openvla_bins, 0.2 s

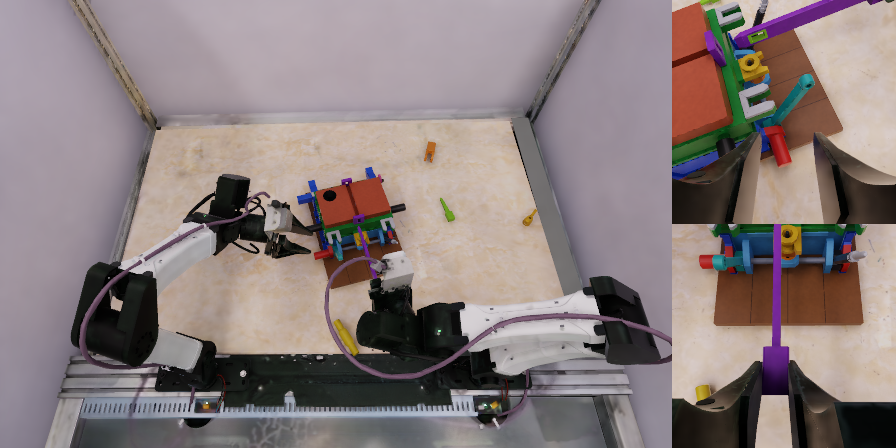R 91 135 856, -23 -54 81, 97 -22 13, 18. L -63 39 904, 97 15 20, -7 92 -38, 39. Camera 945, -3 -49 -87

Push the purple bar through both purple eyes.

129 128 129 128 128 127 0 128 128 128 128 128 128 118
